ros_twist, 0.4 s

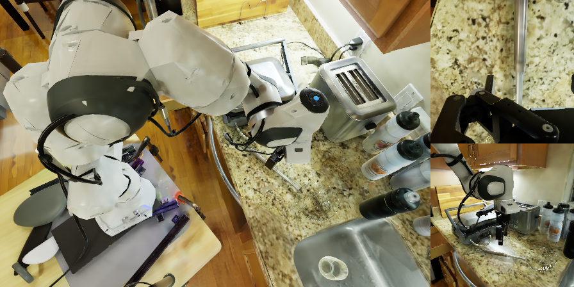R 457 -240 102, 0 0 -100, 99 11 0, 84. Camera 90 -339 871, 27 33 -90, 77 -64 0

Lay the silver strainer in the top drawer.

twist: {linear: {x: 0.000, y: -0.005, z: -0.101}, angular: {x: -0.01, y: 0.01, z: 0.01}}
gripper: {position: 0.050}
